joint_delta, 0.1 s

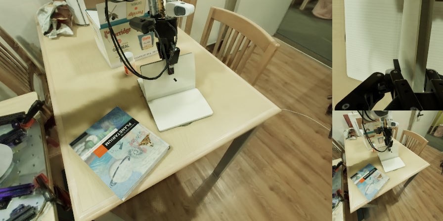R joints 4 28 2 -105 -21 126 25, 620 9 111, -7 -29 -95, 7 95 -29, 28. Camera 358 -422 508, 31 54 -78, 87 -50 0

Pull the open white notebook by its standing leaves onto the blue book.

R496492499481497526500472
